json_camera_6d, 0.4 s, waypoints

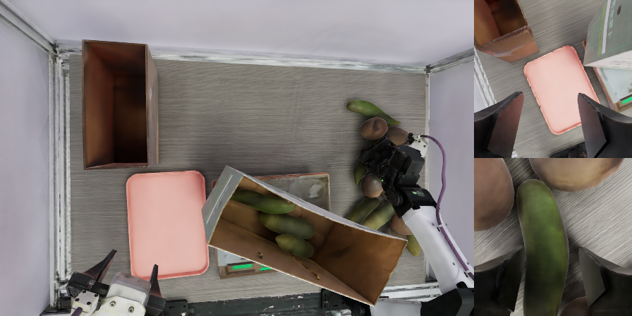R 432 -3 918, 26 -49 83, 78 61 12, 62. L -163 167 452, 18 -72 67, 91 37 16, 65. Camera 852, 17 1 -99
{"right": {"position": [0.432, -0.003, 0.918], "rotation": [0.566, -0.621, -0.542, 0.784, 0.610, 0.120], "gripper": 0.062}, "left": {"position": [-0.163, 0.167, 0.452], "rotation": [0.362, -0.582, -0.729, 0.914, 0.374, 0.156], "gripper": 0.065}}

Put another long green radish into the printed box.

{"right": {"position": [0.433, -0.009, 0.914], "rotation": [0.555, -0.614, -0.562, 0.792, 0.597, 0.131], "gripper": 0.053}, "left": {"position": [-0.163, 0.167, 0.453], "rotation": [0.361, -0.583, -0.728, 0.914, 0.375, 0.154], "gripper": 0.065}}
